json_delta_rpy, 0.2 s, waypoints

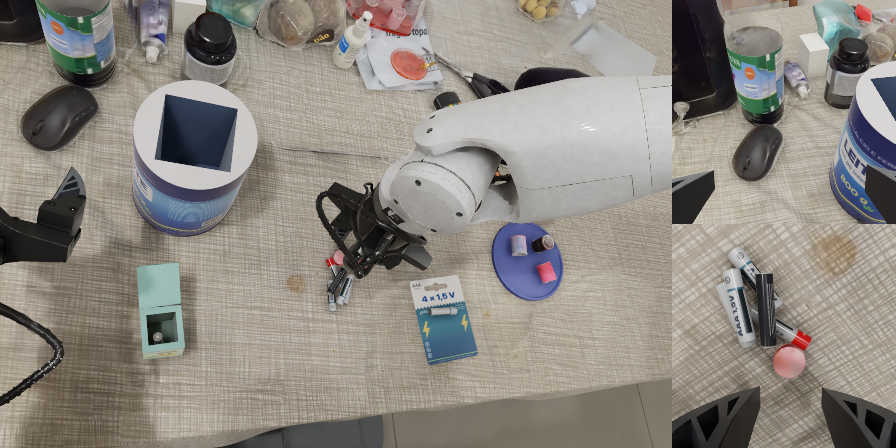R 337 -67 60, 0 0 -100, 64 77 0, 32. L 360 306 220, 78 -22 -59, -27 -96 0, 90. Camera 148 204 704, 30 -34 -89, -10 -94 32

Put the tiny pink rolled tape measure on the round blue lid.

{"right": {"position": {"x": -3.9, "y": 4.5, "z": -19.5}, "rotation": {"roll": 0.1, "pitch": -0.2, "yaw": 0.1}}}
